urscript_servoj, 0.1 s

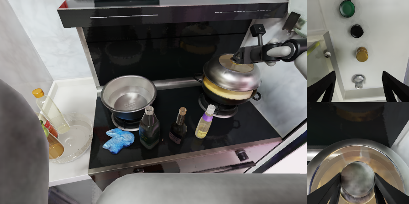R joints -28 48 -9 -95 53 43 -3, 681 -332 302, 83 15 -54, 18 -98 1, 44. L joints -69 101 -108 -77 -8 -28 -31, 136 565 153, -1 -1 -100, -100 -9 1, 63. Torso joints 703. Base. Camera 62 60 637, 70 -1 -72, 0 -100 2
servoj([-0.4951, 0.8380, -0.1494, -1.6616, 0.9190, 0.7582, -0.0572]) # right
rq_move(131) # right
servoj([-1.2062, 1.7573, -1.8886, -1.3510, -0.1312, -0.4883, -0.5404]) # left
rq_move(77) # left
set_torso([0.703])
set_base([0.000, 0.000, 0.0000])

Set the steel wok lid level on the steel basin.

servoj([-0.4780, 0.8380, -0.1641, -1.7323, 0.9395, 0.7602, -0.0324]) # right
rq_move(255) # right
rq_move(73) # left
set_base([0.000, 0.000, 0.0005])
